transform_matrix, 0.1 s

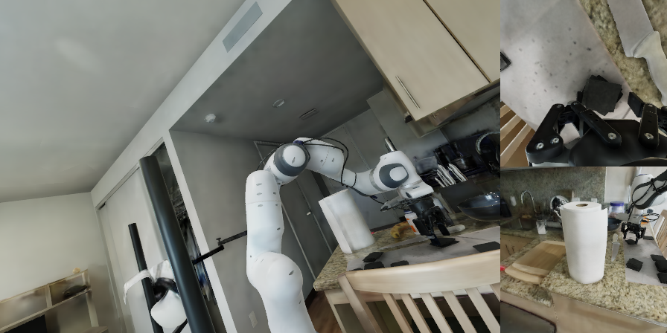R 615 -75 16, 0 0 -100, 100 3 0, 75. Camera -203 -599 346, 41 89 22, 87 -31 -38
matrix: -0.032 0.999 -0.004 0.615 0.999 0.032 0.004 -0.075 0.004 -0.004 -1.000 0.016; gripper: 0.075

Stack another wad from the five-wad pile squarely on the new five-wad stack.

matrix: -0.033 0.999 -0.007 0.613 0.999 0.033 0.000 -0.077 0.000 -0.007 -1.000 0.019; gripper: 0.074
